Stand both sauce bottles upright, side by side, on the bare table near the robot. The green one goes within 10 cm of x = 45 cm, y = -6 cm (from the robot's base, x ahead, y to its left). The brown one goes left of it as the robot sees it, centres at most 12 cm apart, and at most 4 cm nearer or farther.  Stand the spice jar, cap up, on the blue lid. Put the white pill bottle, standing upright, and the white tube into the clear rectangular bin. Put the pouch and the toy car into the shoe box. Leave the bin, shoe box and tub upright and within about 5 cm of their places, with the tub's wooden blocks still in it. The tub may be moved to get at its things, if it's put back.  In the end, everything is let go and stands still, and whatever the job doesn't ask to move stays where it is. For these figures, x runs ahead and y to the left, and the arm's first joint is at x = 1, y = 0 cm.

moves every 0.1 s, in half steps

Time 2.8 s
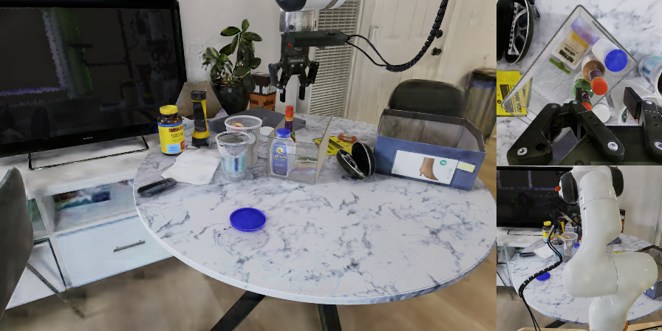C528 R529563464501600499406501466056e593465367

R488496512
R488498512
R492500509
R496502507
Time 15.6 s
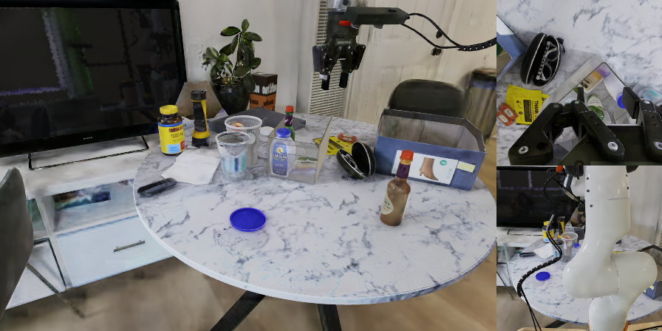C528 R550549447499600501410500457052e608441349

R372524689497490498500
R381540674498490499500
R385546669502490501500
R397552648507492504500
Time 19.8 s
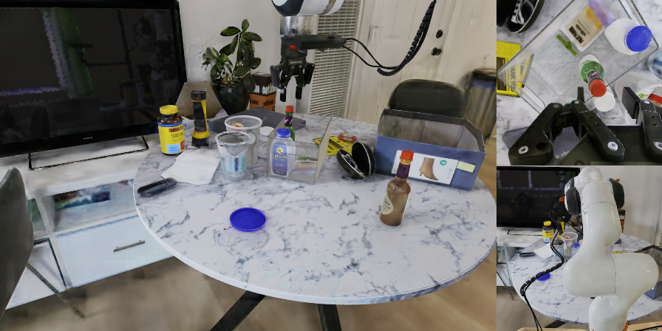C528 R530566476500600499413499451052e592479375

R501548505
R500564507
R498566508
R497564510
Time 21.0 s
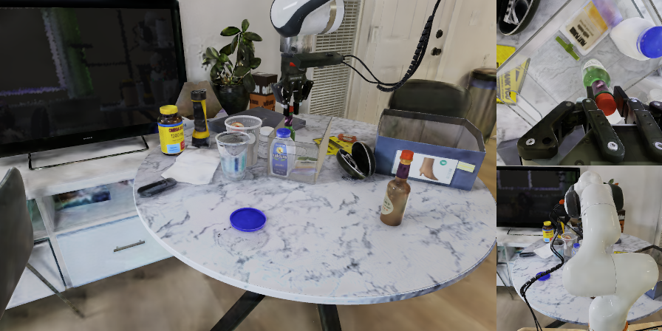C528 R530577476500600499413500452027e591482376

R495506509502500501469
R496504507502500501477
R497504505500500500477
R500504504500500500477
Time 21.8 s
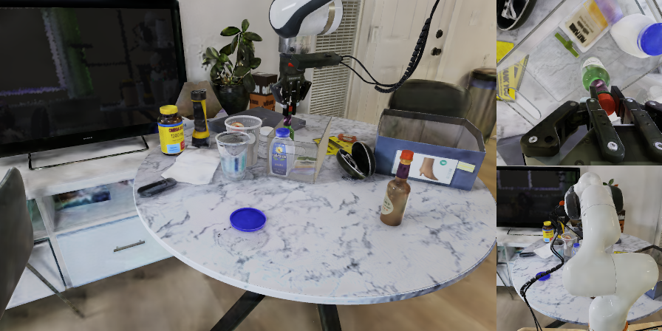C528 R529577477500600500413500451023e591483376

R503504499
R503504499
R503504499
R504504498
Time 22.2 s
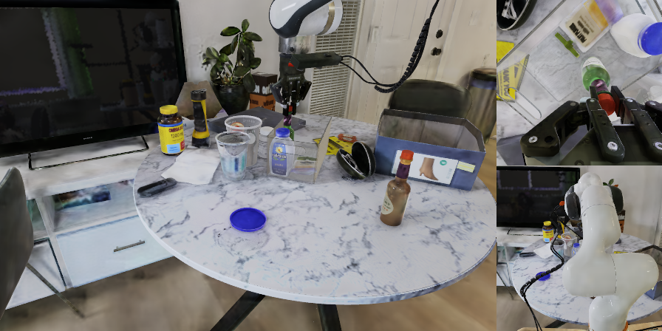C528 R529577477500600500413500451023e591483376

R504504498
R504504498
R502504497
R502504497
R502504497
R502504497
R502504497
R502504497
R502504497
R505490496
R506476494
R512434488
R515394483
R521342477
R526300469
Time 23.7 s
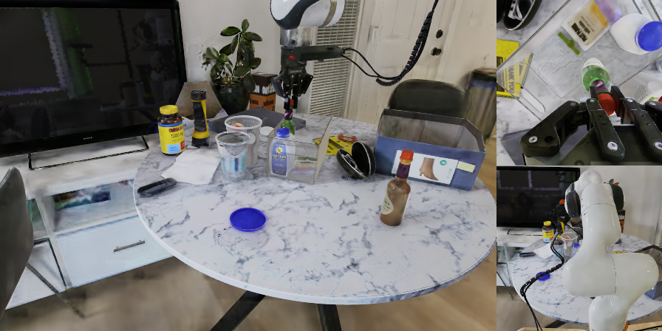C528 R530569478500600501412500452023e592480375

R537280454
R548280443
R577324411
R603368387
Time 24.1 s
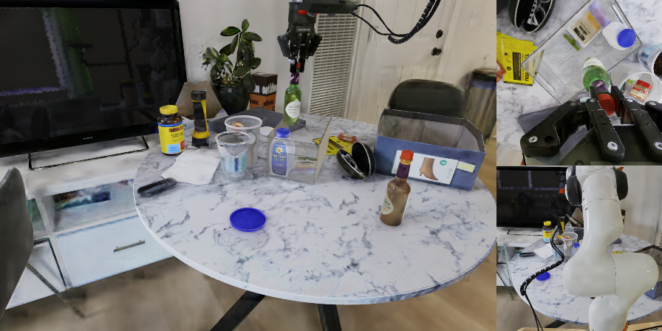C528 R534543475498600501412499452023e597466370

R630424357496498495490
R646462338
R653486324
R656496314
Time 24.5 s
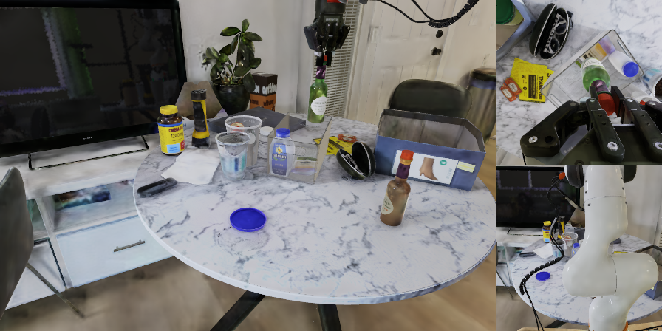C528 R550539461500600499412499453023e606447357

R655498308
R653496307
R650494308504496500490
R648496309505494503490
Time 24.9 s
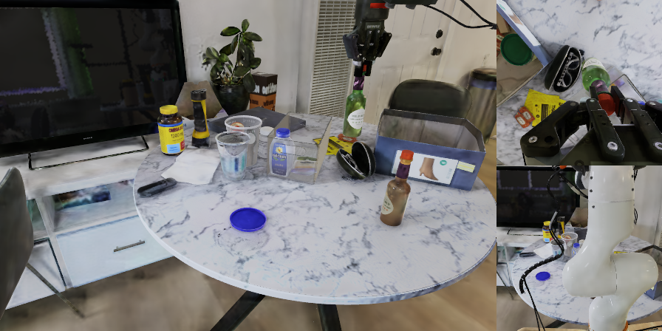C528 R571541442502600497412500453023e619434342

R643504313505494503490
R638512317507494504490
R619550338507494504490
R600584357506494506490
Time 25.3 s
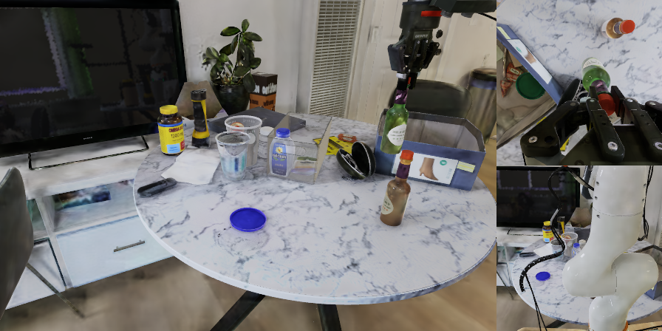C528 R589546423502600498411500454023e632428328

R574620386504494505490
R552640410505494503490
R532630435504494500490
R517616452504494500490
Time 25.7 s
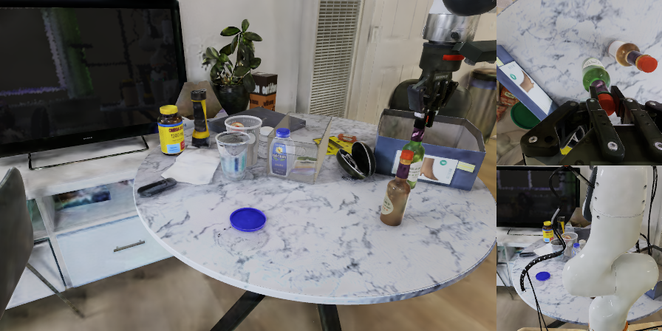C528 R597565414501600499412500453023e633428328

R508586467502494501490
R502564473501494503490
R498544476501496503490
R496532476502496504490
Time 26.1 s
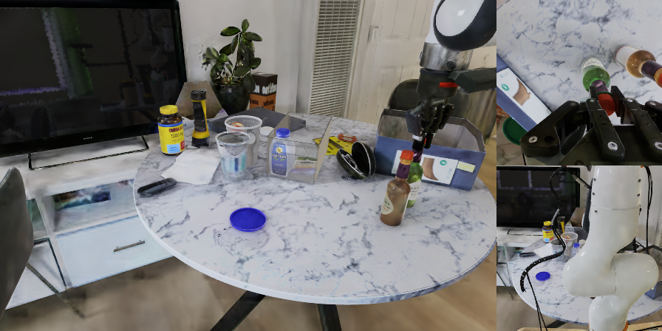C528 R598577413502600499412501453023e627430335

R494516475502496504490
R492506474502496504490
R491498472501496505490
R492498470500496504490
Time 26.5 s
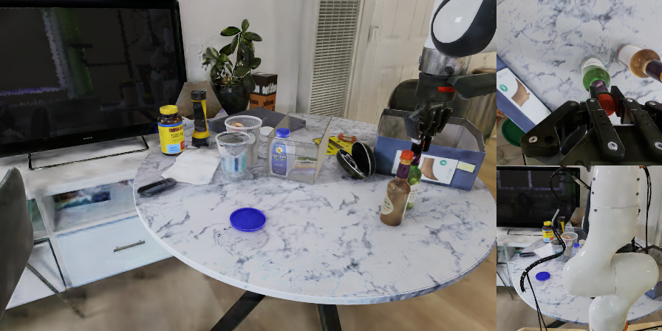C528 R598578414501600500412501453023e626430336

R492498470501496503490
R492498470
R495498469
R499498471
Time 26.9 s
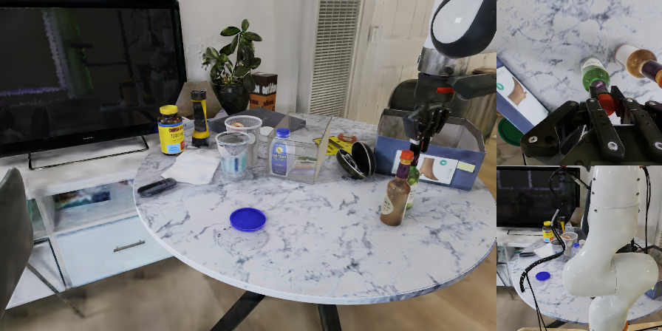C528 R597578413501600500412501452023e626430336

R502498473
R504498481
R505498491
R503498499
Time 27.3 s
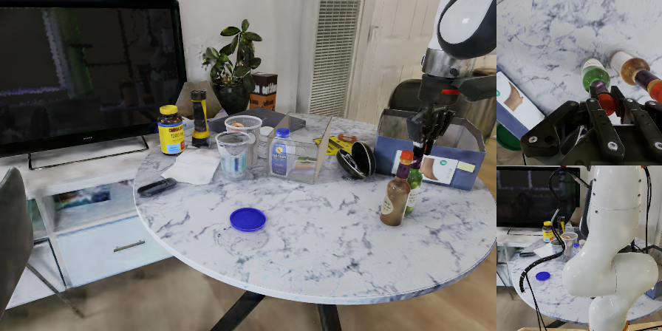C528 R597578409500600500413500451023e627429334

R502498504
R500498507
R500498507
R500498507
R500498507
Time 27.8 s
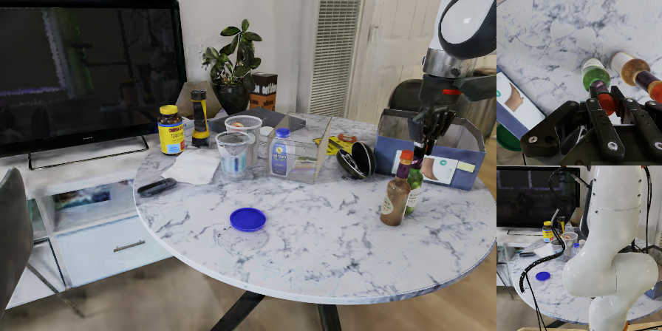C528 R597578409500600500413500451023e628429334

R500498507
R499498506
R499498506
R497498505
R497498505500500500529
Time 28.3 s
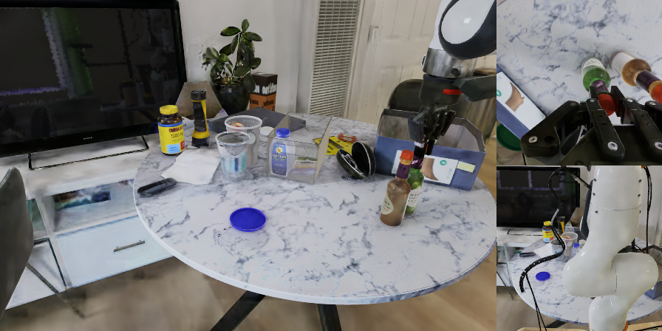C528 R598578409500600500413500451023e628429334

R497498505500500500529
R498498503500500500529
R500500500500500500521
R502504497498500499512
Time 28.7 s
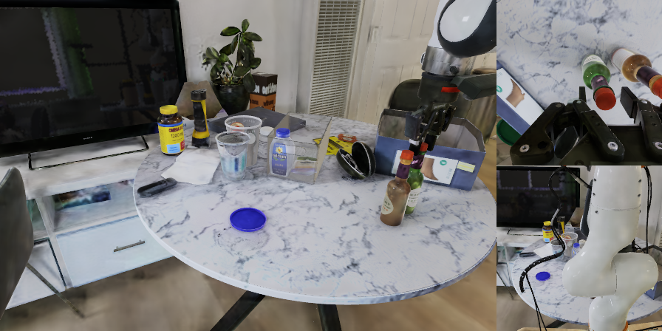C528 R597577411500600501413500451050e628429334

R503504495
R503504495
R503504495
R503504495
R503504495
R502504497
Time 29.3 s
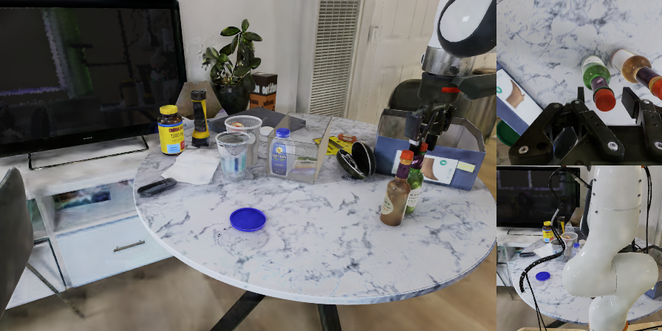C528 R597577410500600500413500451052e628429334

R502504497
hold
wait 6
R500484500
R499468502
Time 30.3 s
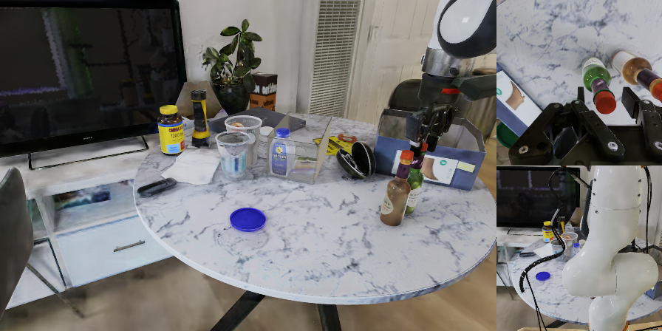C528 R598578410501600500413501451052e628429334

R495428504
R492390509
R468386537501492503469
R447398561501482505469
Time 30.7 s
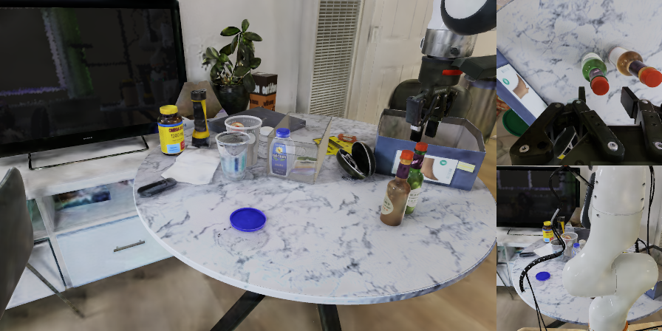C528 R596567412501600500413501450044e631428329

R416434594501470503472
R391472619499458502481
R371500637497452501491
R361520650496450500500
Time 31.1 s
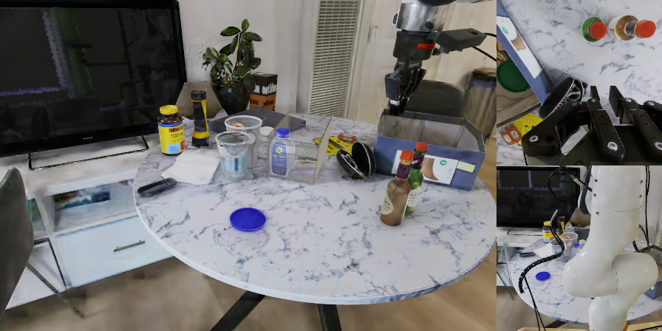C528 R583559427500600503423501436021e626430334

R357530657494450499500
R356532661494450499500
R355526663494450499500
R354522664495450501500
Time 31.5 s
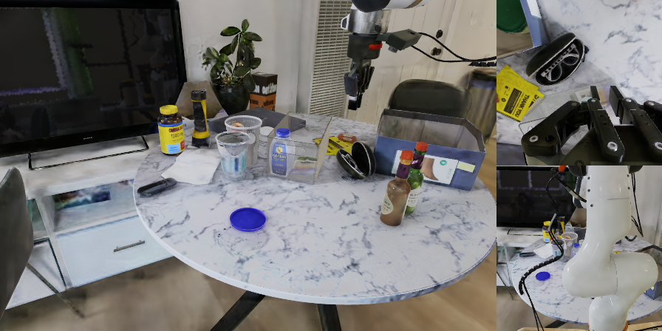C528 R567562444501600502438502422021e612439349

R357526664496448502500
R359534665495446504500
R378562644495454504500
R391584626496462507500
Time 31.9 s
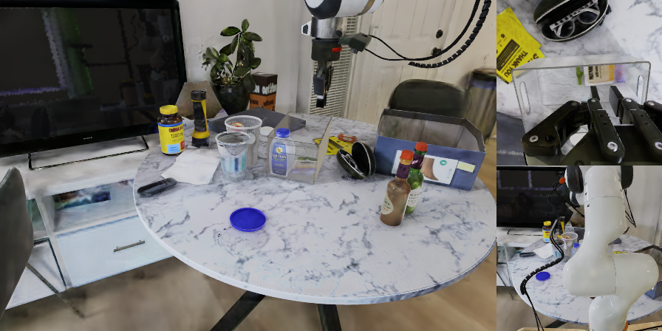C528 R548567466503600501459502409021e600458366

R415606598498474508500
R434620570498482508500
R453628547498488508500
R463628534498490508500
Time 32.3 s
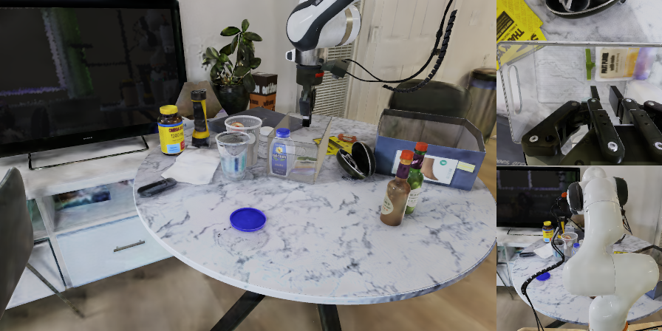C528 R543586473504600499465501406021e595476375

R466620529499492509500
R467612527503492511500
R467586527503492511500
R468560525503494511500
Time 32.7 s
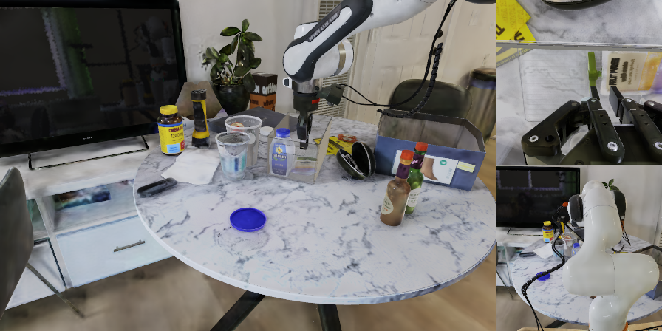C528 R542604473505600498466500406021e593487379

R468528525503494511500
R468506525504494512500
R469494524504494512500
R472490520503494511500
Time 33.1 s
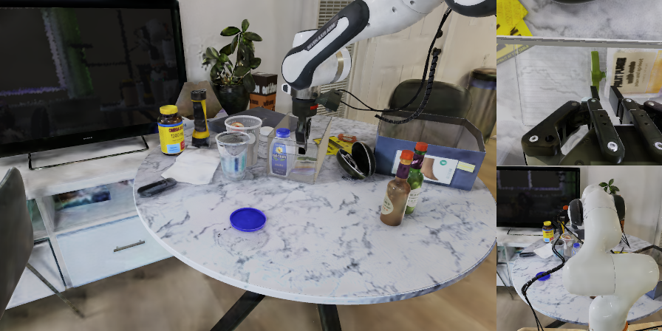C528 R542607474505600499466500406021e592491380

R473492518503494511500
R475494518503494511500
R479498515502494508500
R487502511501496505500
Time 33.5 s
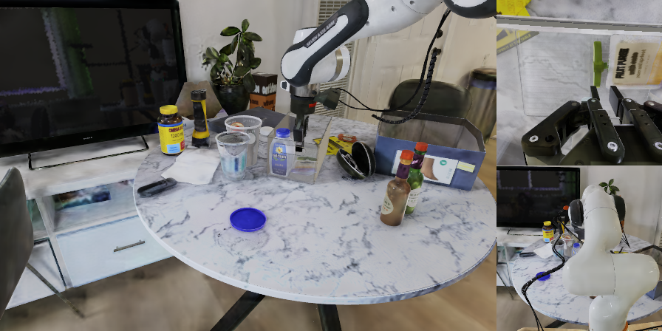C528 R539606476501600500468500405021e593492380

R494504506
R496504502
hold
hold
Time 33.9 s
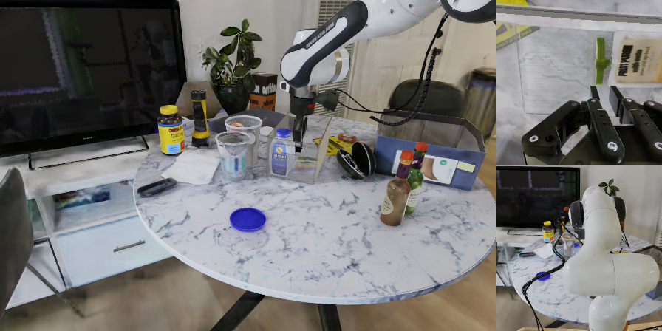C528 R539606477500600500469500405021e593493380

hold
R501496498
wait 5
R502504501
R502512504
R504520505
R503530507
R503536507
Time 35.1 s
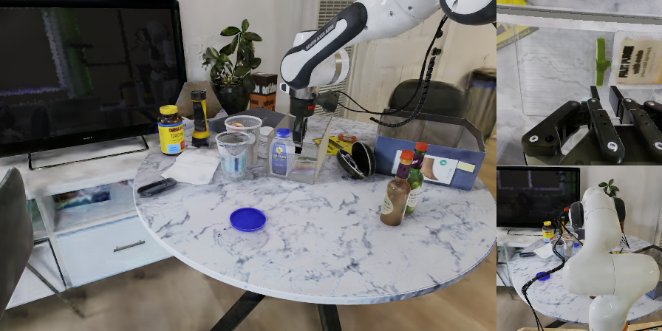C528 R539608476500600499469500405021e593494381

R500538507
R498536508
R497534510
R497524510
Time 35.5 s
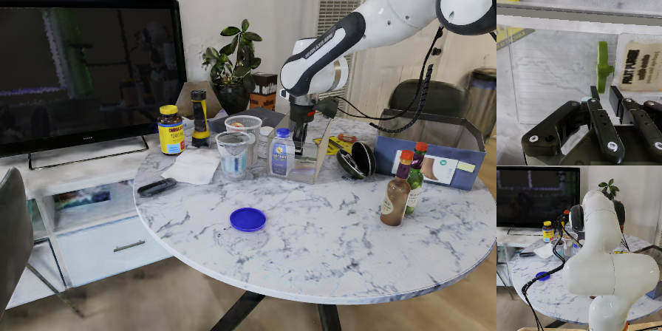C528 R539612476501600499469499405021e593497381

R497516510
R497510510
R497506510
R498504508
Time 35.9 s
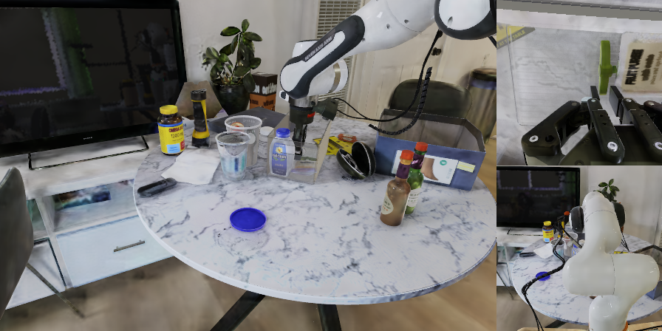C528 R539613477501600500469500405021e593499381

R499506506
R498506503
R497504501
hold
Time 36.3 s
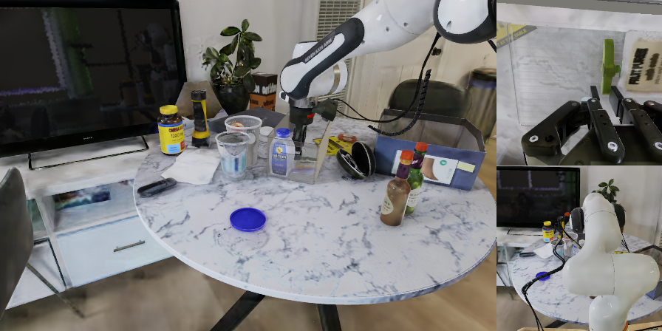C528 R539614478500600500469500405021e593500382

hold
hold
hold
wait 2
R501498498500502500479
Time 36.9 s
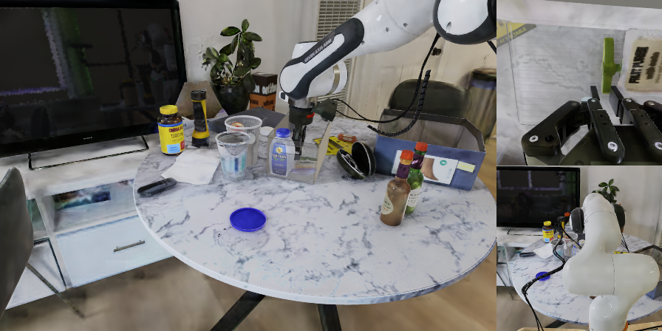C528 R539614478500600500469500405019e593500382

R501498498500502500479
R501498498500502500481
R501498498500502500490
R501498498500500500491
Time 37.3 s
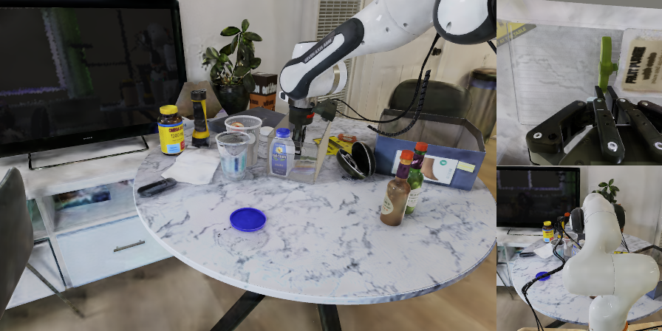C528 R539614478500600500469500405009e593500382

R501498498500500500491
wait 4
R503484502
R506470506
R507442511
R510416515
R510380511
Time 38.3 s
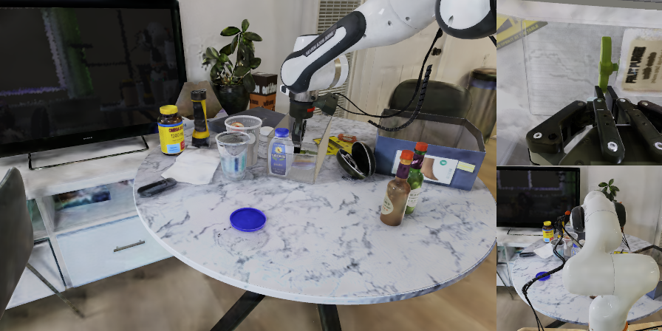C528 R538608481499600502468501405009e593497382

R512354500
R512330491493498496491
R516316481494498494491
R533332480494498494491
